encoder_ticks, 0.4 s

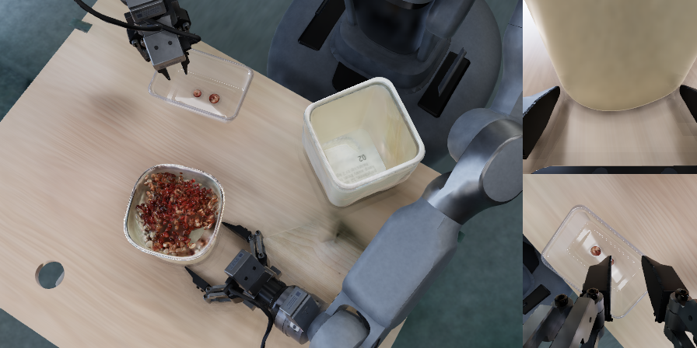R joints -92 -58 39 117 108 -27 -19, 394 -202 174, 10 22 -97, 78 -63 -7, 27. L joints 6 -82 25 -17 -34 -26 82, 581 -39 11, -10 -95 -31, -99 11 0, 98. Camera 723 165 1103, -26 -17 -95, -53 85 0
1001,1387,2487,3379,3281,1740,1828,27,2117,1114,2332,1857,1663,1757,2982,98

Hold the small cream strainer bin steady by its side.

849,1429,2527,3144,3324,1844,1696,27,2119,1113,2342,1846,1661,1763,2971,98
